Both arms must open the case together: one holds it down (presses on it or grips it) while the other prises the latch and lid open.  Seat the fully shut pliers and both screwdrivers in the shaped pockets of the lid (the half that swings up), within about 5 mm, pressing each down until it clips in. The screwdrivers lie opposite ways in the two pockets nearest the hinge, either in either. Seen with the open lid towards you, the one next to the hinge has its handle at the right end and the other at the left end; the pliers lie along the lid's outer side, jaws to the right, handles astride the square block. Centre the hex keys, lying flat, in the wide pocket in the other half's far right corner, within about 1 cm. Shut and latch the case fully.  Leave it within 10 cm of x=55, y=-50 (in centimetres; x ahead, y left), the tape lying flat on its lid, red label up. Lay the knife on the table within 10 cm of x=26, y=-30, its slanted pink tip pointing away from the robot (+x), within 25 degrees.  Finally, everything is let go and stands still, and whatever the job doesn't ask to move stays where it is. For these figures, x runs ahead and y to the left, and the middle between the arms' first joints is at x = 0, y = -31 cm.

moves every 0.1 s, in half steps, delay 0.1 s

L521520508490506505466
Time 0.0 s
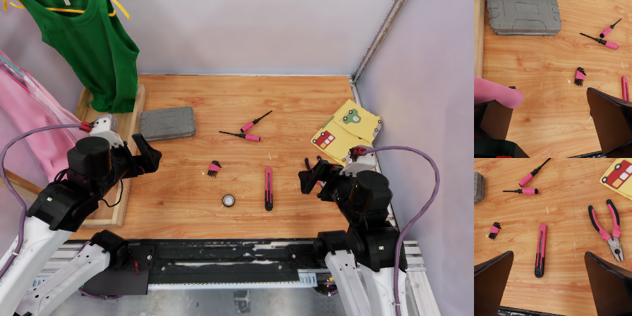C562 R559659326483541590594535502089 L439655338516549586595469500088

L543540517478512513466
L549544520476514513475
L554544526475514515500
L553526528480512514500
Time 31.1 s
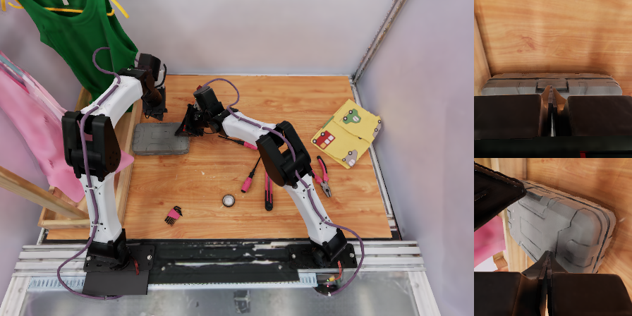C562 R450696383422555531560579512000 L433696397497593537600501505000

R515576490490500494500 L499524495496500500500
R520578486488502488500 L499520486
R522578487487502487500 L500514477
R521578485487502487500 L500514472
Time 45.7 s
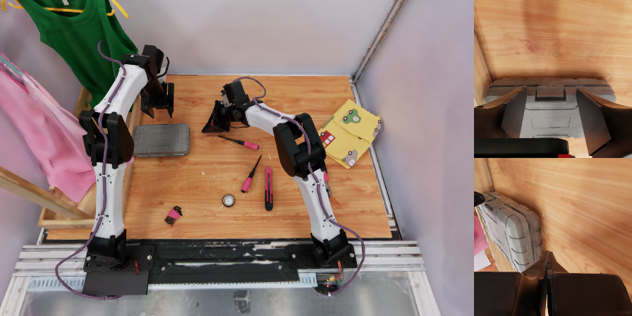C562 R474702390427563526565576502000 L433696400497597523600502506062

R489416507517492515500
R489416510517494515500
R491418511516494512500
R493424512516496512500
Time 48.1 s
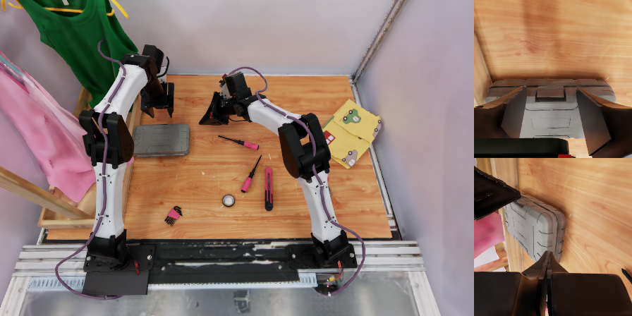C562 R472691392422556528560579510000 L433696400497597523600502506062

R460504469 L499496490510500499460
R443504456 L498492485514500499460
R428506442497498498500 L497468489523500500476
R424502437 L501446503533498499481
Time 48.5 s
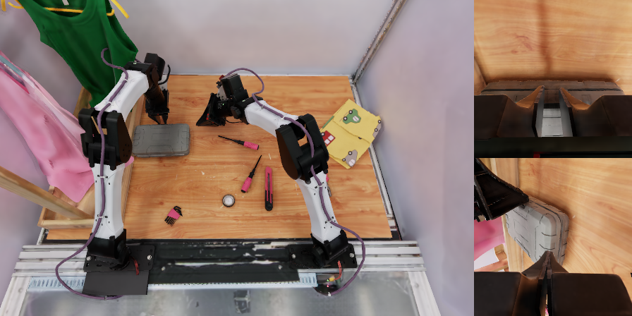C562 R468692390422556529561579510000 L433702397497598521600502506013

R429498443 L498446503535498500494
R437502453 L498458503527498502500
R443508456497504498500 L499470502520498503500
R460526469 L502476501513498501500
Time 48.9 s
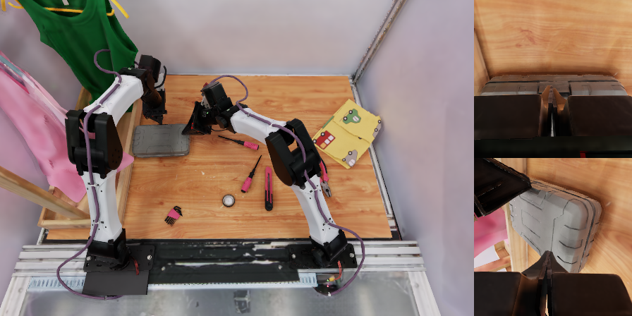C562 R456692381422557527561578512000 L432698396497595531600501506000

R477544479 L501480494509498501500
R492544490 L501476491509498501500
R502552497 L501472491509498501500
R503548495 L501472487507498500500
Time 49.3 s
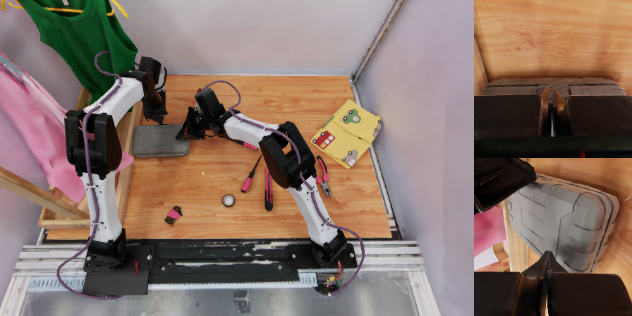C562 R452695378422557527561578511000 L433699396497594534600501506000

R501544494 L501474487506498501500
R505544491 L501476487
R506550490494502494500 L501476487
R508556486492500493500 L501476487
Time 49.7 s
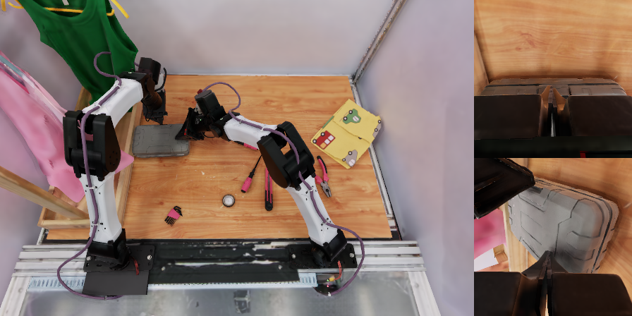C562 R451696379421554529559580513000 L432699396497594535600501506000

R511562486491500492500 L501476487
R512568484492500490500 L501476487
R513574482490500489500 L501478487
R516576482489500487500 L501484491
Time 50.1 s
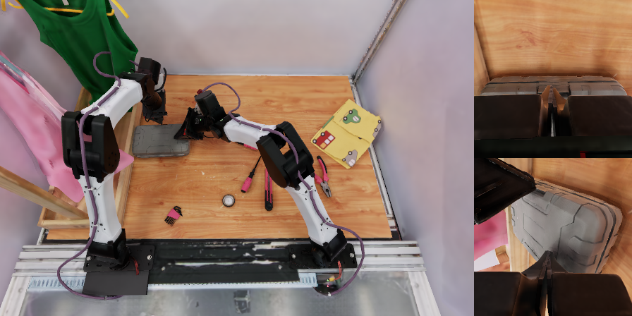C562 R450696380419551529557581514000 L433697395497593536600501506000

R517576480488502486500 L499494495
R520576479486502484500 L498504496
R521576477485502482500 L498508496
R521576477485502482500 L498508496
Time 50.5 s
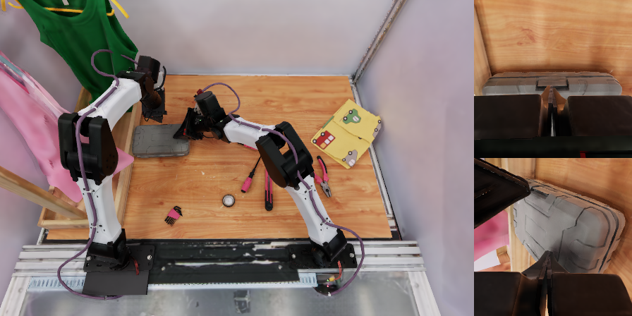C562 R449696380418549530555582515000 L433695395496593538600501506000

R521576477485502482500 L498506499
R521576477485502482500 L500506500
R521574477485502482500 L499506502
R522576479485502482500 L499506502
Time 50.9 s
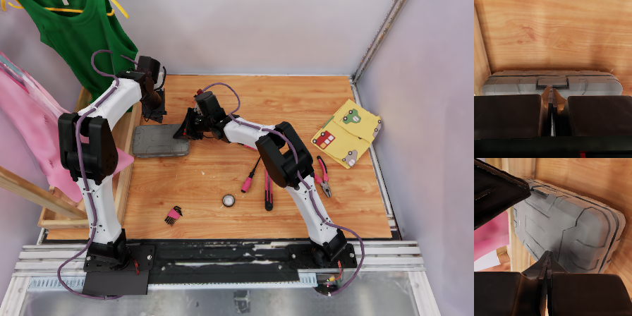C562 R449696380418549530555582515000 L433695394496593537600501507000

R522576479485502482500 L499506502
R521574477485502482500 L499506502
R522576479485502482500 L499506502
R522576479485502482500 L499506502
R522576479485502482500 L500506500
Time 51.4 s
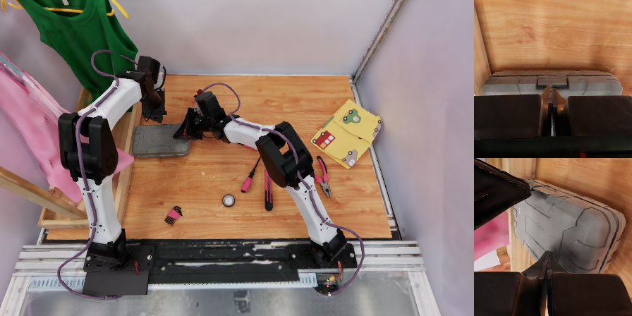C562 R449696380418549530554582516000 L433695394496593537600501507000

R522576479484502481500 L502504501
R522576479484502481500 L502504501
R522574479484502481500 L499504502
R522576479484502481500 L499504502
R522576479484502481500 L499504502
R522576479484502481500
R522574479484502481500
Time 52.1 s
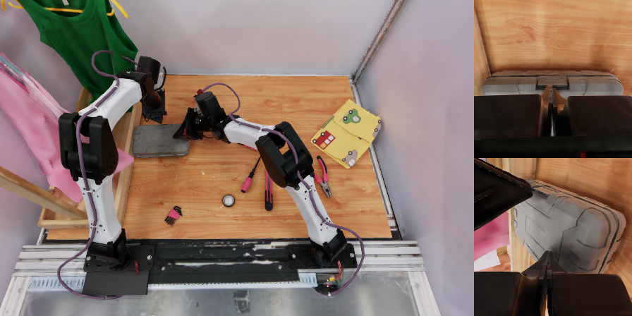C562 R449696380418548530554582516000 L433696394496593537600502507000

R522576479484502481500
R522576479484502481500
R522576479484502481500
R522576479484502481500
R522576479484502481500
R522578479484502481500 L502502501
R522580479484500481500 L502506501
R522582479484500481500 L502510501
R522584479484500481500 L500516500
R522582479484500481500 L500520500
R522584479484500481500 L500524500
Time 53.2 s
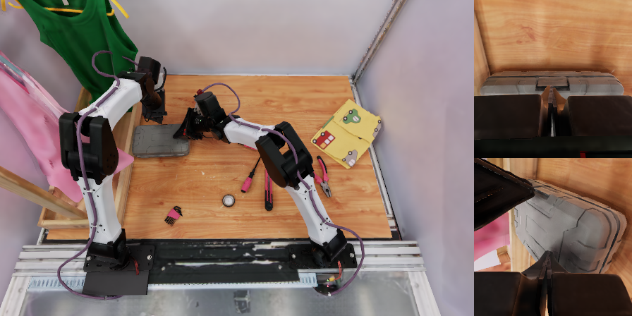C562 R449696380417548530554583516000 L433696394496593536600502507000

R525584478485500479500 L500526493498498499500
R525584478485502479500 L500526488496498500500
R525584478483502478500 L498530485493498500500
R525584478483502478500 L497534477488500500500
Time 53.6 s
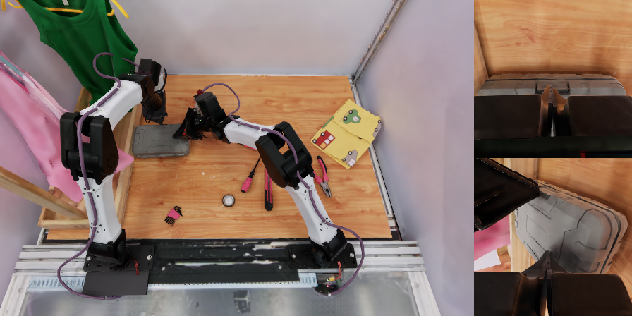C562 R449696380417547530553583516000 L433698394496593537600501507000

R525584478483502478500 L497538475487498502500
R525584478483502478500 L498542473485500502500
R525584478483502478500 L498548468483500501500
R525584478483502478500 L495554466480500502500
R525584478483502478500 L495558466477500503500
R525584478483502478500 L496556465477500503500
R525584478483502478500 L496556465478500501500
R525584478483502478500 L495552462478500501500
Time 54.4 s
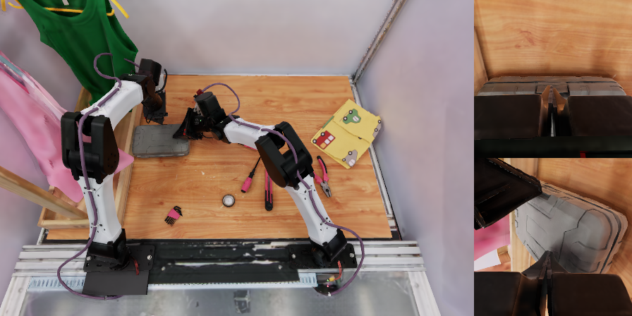C562 R449696380417547530553583516000 L433698395496593537600501507000

R525584478483502478500 L496552460477500503500
R525584478483502478500 L498552461477500503500
R525584478483502478500 L498552461477500503500
R525584478483502478500 L496552460478500501500
R525582478483502478500 L495552462478500501500
R529594475481502477500 L495564455473500502500
R532604475479502473500 L496574449470500503500
R532604475479502473500 L494574447470500503500
R535612472477504472500 L495580443466500503500
R537618471475504471500 L494586440465500504500
R539624470475504468500 L493592438463500503500
R539624470475504468500 L495592436463500503500
R542628469473504467500 L493590435463500503500
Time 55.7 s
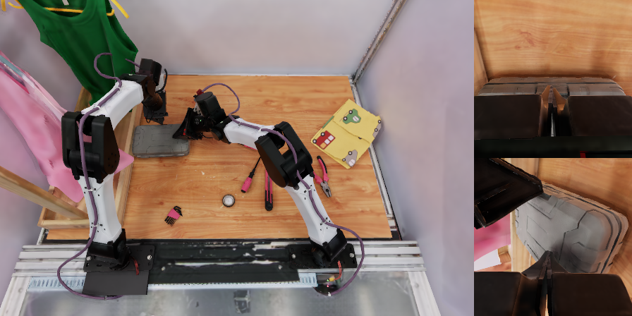C562 R449696380417547530553583516000 L433699395496593537600501507000

R543634468472504465500 L493590435463500503500
R543634468472504465500 L493590435463500503500
R546638467472506465500 L493590435463500503500
R545638469472506465500 L493590435463500503500
R546638467472506465500 L493590435463500503500
R546638467473504463500 L493590435463500503500
R546638467473504463500 L493590435463500503500
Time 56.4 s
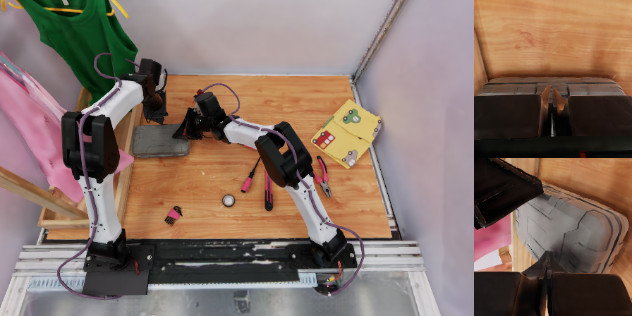C562 R449696380417547530552584516000 L433699395496593537600501507000

R546638467473504463500 L493590435463500503500
R546638467473504463500 L493590435463500503500
R546638467473504463500 L493590435462500505500
R546638467473504463500 L493590435462500505500
R546638467473504463500 L493590435462500505500
R546638467473504463500 L494590433463500503500
R546638467473504463500 L494584433463500503500
R546638470473506463500 L494556426466500503500
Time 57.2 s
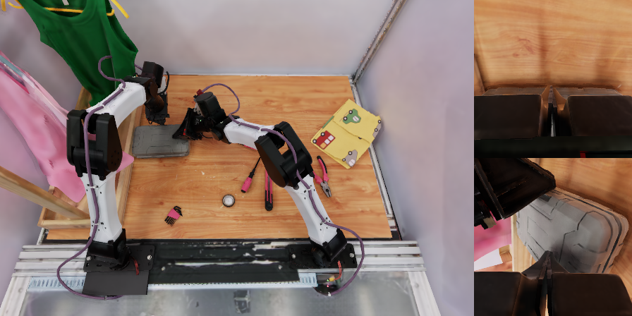C562 R448696380416546529552584516000 L433704397495593537600503507000

R546638470474506461500 L493544423466500503500
R500500500500500500500 L500500500500500500500
hold
R503504499
R504506498 L500502496
R508520495494500494500 L501480494492500498500
R511534493494502491500 L501460491486500496500
R511534493492502490500 L501458491486500496500
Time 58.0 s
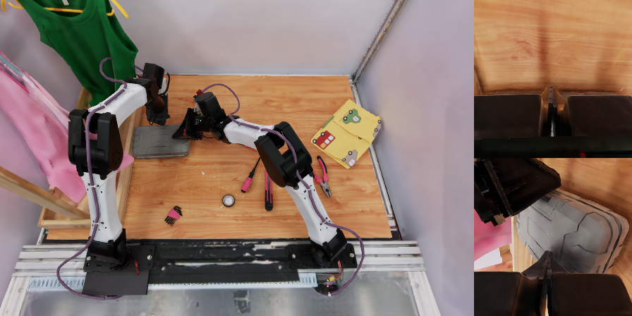C562 R448696380416546529552584516000 L433705397495593535600503507000

R515548490489502487500 L500452488486498496500
R517560487488502486500 L500454488490498497500
R517560487486502484500 L498462492493498496500
R521570485485502482500 L498472496
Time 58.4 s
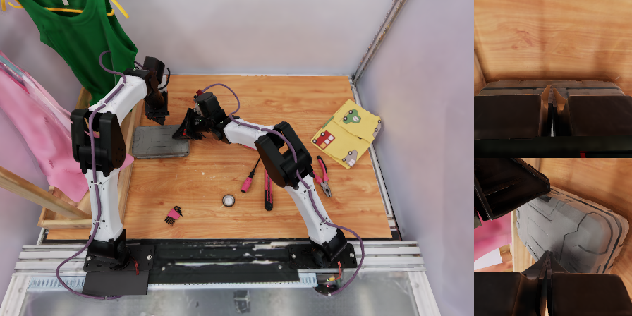C562 R448696380416546529552584516000 L433701395495596528600503507000

R524576484484502481500 L498478499
R525582482483504478500 L498480499
R526586481483504478500 L497480501
R526586481483504478500 L499480497
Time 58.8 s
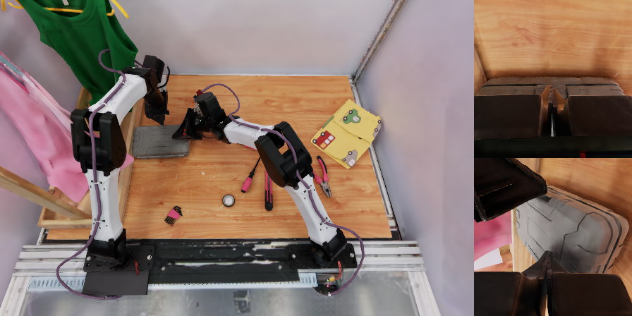C562 R448696380416546529552584516000 L433700395495596527600503506000

R526584481483504478500 L498482492
R526586481483504478500 L499486486
R526586481483504478500 L500486481
R526586481483504478500 L501486479
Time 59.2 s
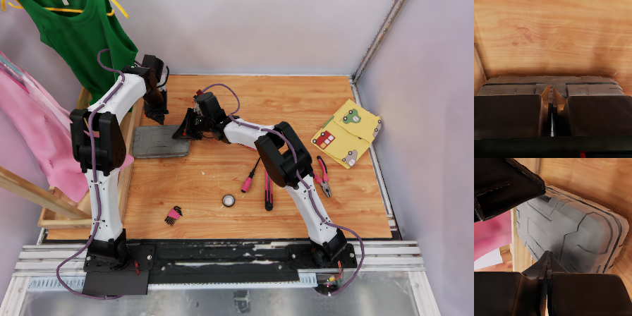C562 R448696380416546529552584516000 L433700395496596527600502507000

R526584481483504478500 L500482481
R526586481483504478500 L500482481
R526586481483504478500 L500480481
R526584481483504478500 L500482481
R526586481483504478500 L500482481
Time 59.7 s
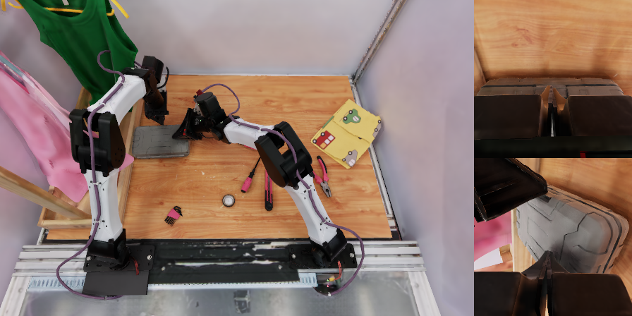C562 R448696380416546529552584516000 L433700395496596528600502507000

R526586481483504478500 L500482481
R528586482483504478500 L500484481
R527586483483504478500 L501488487
R527586483483504478500 L501494498
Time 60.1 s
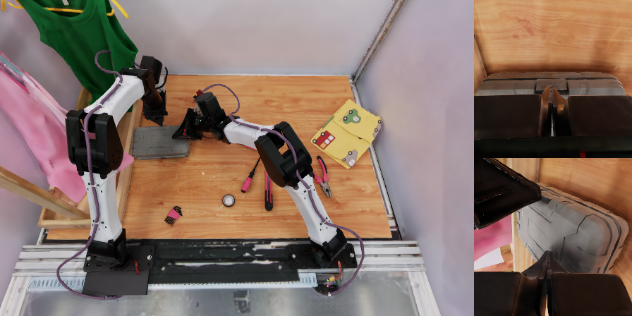C562 R448696380416546528551584515000 L433698393497596527600501508000

R527586483484504476500 L502502508
R527586483484504476500 L504502521509500501500
R527584483484504476500 L503502525509500501500
R527584483483504478500 L502500524509500501500
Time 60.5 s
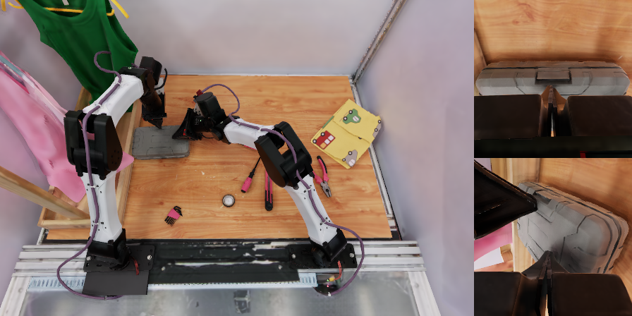C562 R448696380416546528551584515000 L433698389496597523600502508000

R527584483484504476500 L502500524509500501500
R527584483484504476500 L501500522509500501500
R527584483484504476500 L502502515506500501500
R527584483484504476500 L500502512
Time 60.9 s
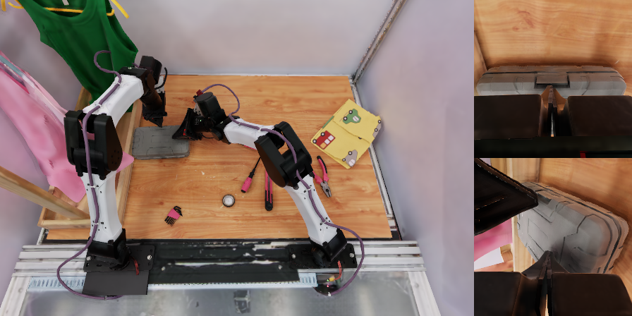C562 R448696380416546528551584515000 L433697391497597526600501508000

R527586483484504476500 L500502504
R527584483484504476500 L497502501
R527584483484504476500 L497502501
R527584483484504476500
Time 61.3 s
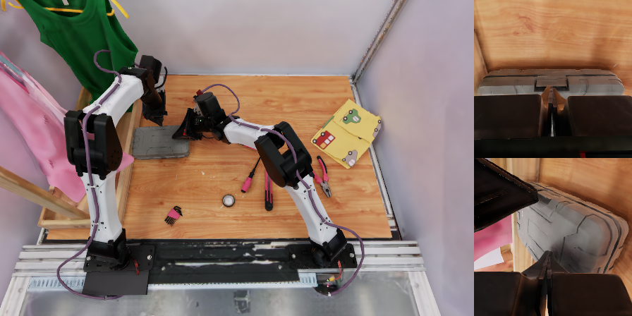C562 R448696380416546528551584515000 L433697392497596527600501508000

R527584483484504476500
R527584483483504478500
R527584483484504476500 L498504499
R527584483484504476500 L499506497
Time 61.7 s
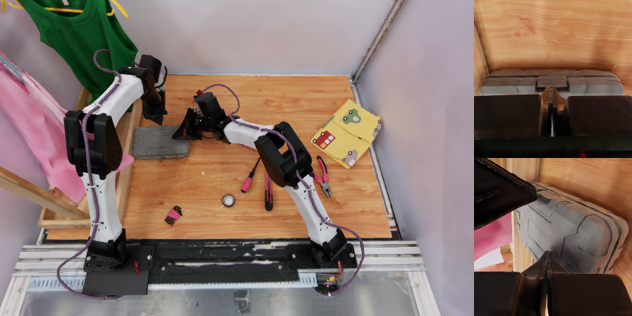C562 R448696380416546528551584515000 L433697393496596528600502508000

R527584483484504476500 L500506496
R527584483483504478500 L500502496
R527584483483504478500
R527584483484504476500
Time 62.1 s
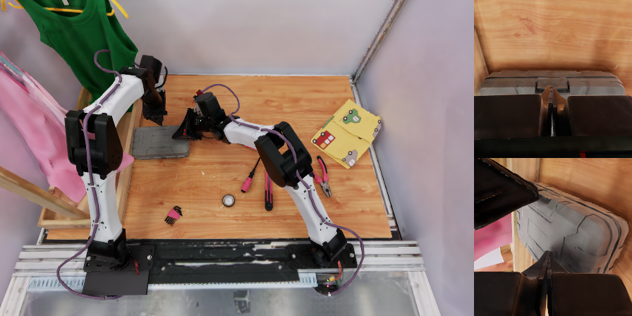C562 R448696380416546528551584515000 L433698393496596527600502508000

R527584483484504476500 L499502497
R527584483484504476500 L500504496
R527584483484504476500 L500504496
R527584483484504476500 L500506496
R527584483483504478500 L500508496
R527584483484504476500 L500510496
R527584483484504476500 L500512493
R527586483484504476500 L501514491497500498500
R527586483484504476500 L499516490
R527584483484504476500 L501516491
R527584483484504476500 L502516489
R527584483483504478500 L503514490
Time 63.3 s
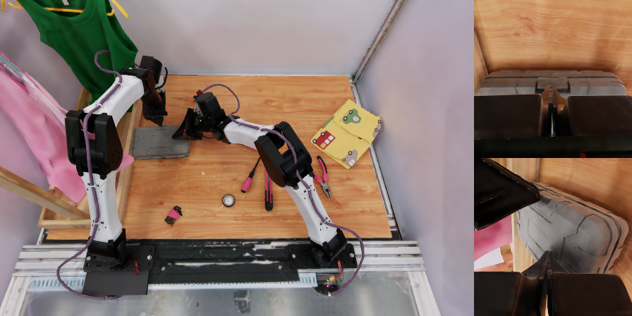C562 R448696380416546528551584515000 L433698392496596527600502508000

R527584483484504476500 L502514489
R527586483484504476500 L503512488
R527584483484504476500 L503512488
R527586483484504476500 L501510487494500499500
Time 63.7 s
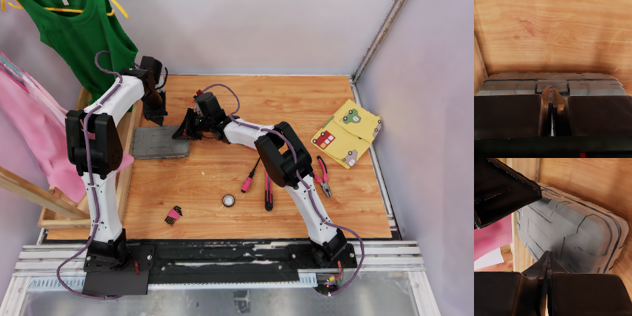C562 R448696380416546528551584515000 L433699393496596528600502508000

R527584483484504476500 L499508486493500500500
R527584483484504476500 L499508486493500500500
R527584483484504476500 L501508487493500500500
R527584483484504476500 L499508486495500501500
R527586483484504476500 L499508486495500501500
R527586483484504476500 L498520480490500501500
R527584483484504476500 L498530476485500502500
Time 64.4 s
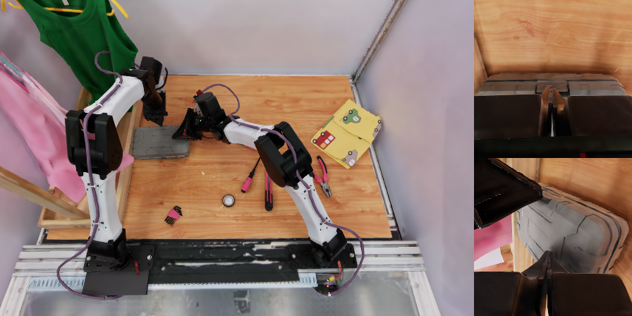C562 R448696380416546528551584515000 L433699393496596529600502508000

R527584483484504476500 L498538473482500503500
R527584483484504476500 L497544470480500502500
R527584483484504476500 L496548472480500502500
R527584483484504476500 L497552470477500503500
R527584483484504476500 L496554479479500504500
R527584483484504476500 L497556486480500502500
R527586483484504476500 L494560499482500503500
R527584483484504476500 L493564508484500504500
R527584483484504476500 L496564518488502504500
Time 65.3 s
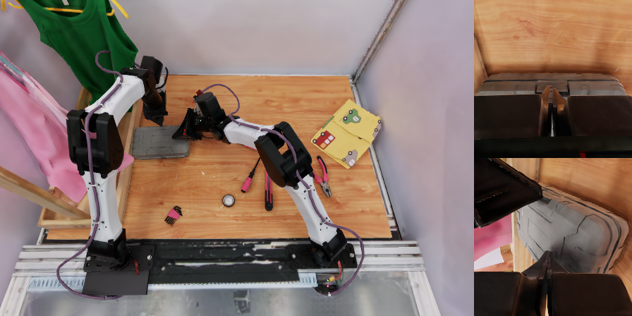C562 R448696380416546528551584515000 L433699393496596526600502508000

R527584483484504476500 L494566529493502503500
R527584483484504476500 L493564538
R527584483484504476500 L494564548501502503500
R527586483484504476500 L495556551506502501500
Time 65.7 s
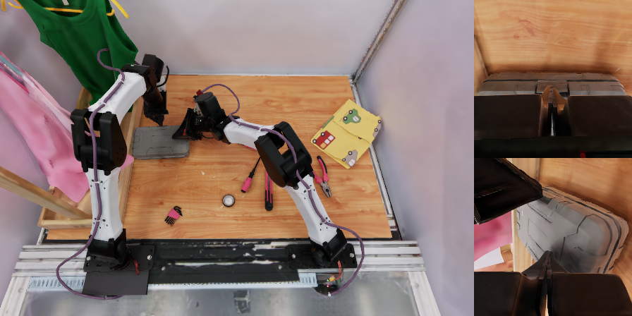C562 R448696380416546528551584515000 L433699394495597523600503508000

R527584483484504476500 L494548548509502501500
R527586483484504476500 L497520517504502500500
R527586483483504478500 L500478516512502500500
R528584482484504476500 L501458505519502500500
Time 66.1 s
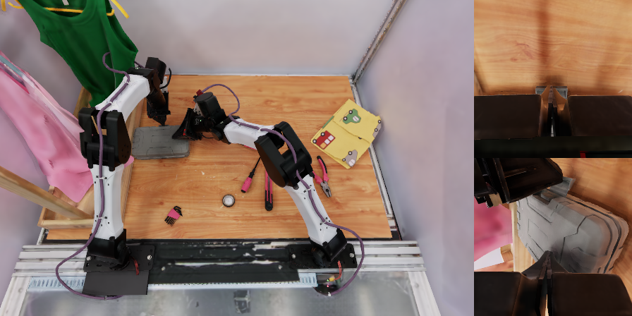C562 R448696380416546528551584515000 L433705398495597524600503509000

R528584482484504476500 L503438495526502499500
R528586482484504476500 L504432493508502498500
R528586482484504476500 L503426502489502495500
R527586483484504476500 L504434516489502495540
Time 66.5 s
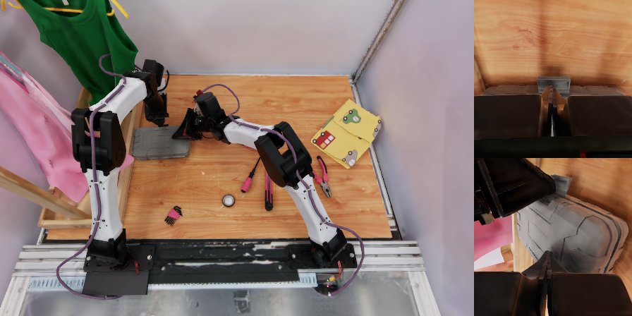C562 R448696380416546528551584515000 L432702395495596526600503509000

R527584483484504476500 L504460512492502498540
R527584483484504476500 L499492483488502500540
R527584483484504476500 L498496487493502500525
R527584483484504476500 L500494504500502500521
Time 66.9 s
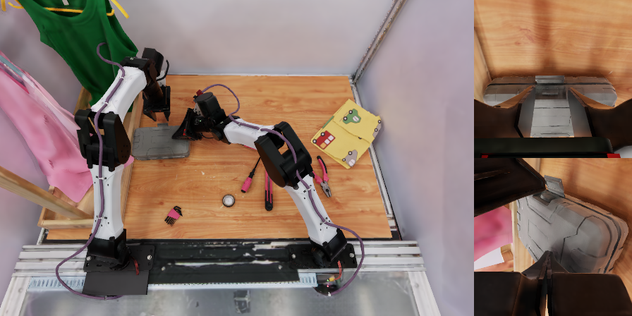C562 R448696380416546528551584515000 L433696396496597522600502508041

R527584483484504476500 L500490512504502498512
R527584483484504476500 L500488516505502499500
R527584483484504476500 L500488516507502500500
R527584483484504476500 L500490512
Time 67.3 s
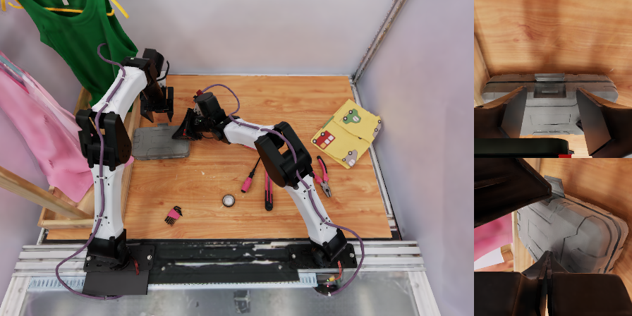C562 R448696380416546528551584515000 L433697395496598520600502508062

R527584483484504476500 L499496506
R527584483484504476500 L497496505
R527584483484504476500 L497496505
R527584483484504476500 L497498505
R527584483484504476500 L498498503
R528584484484504476500 L500498504
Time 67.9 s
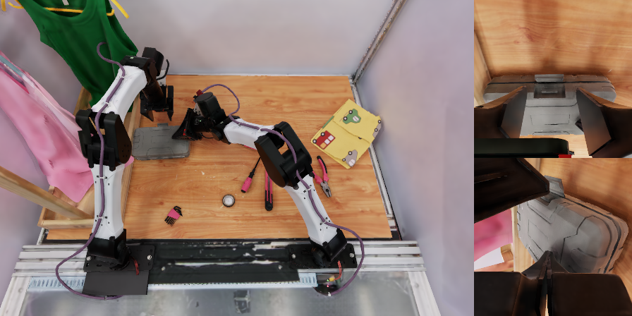C562 R448696380416546528551584515000 L434696396496598521600502508062

R528584484484504476500 L500498504
R527584483484504476500
R527586483484504476500
R527584483484504476500
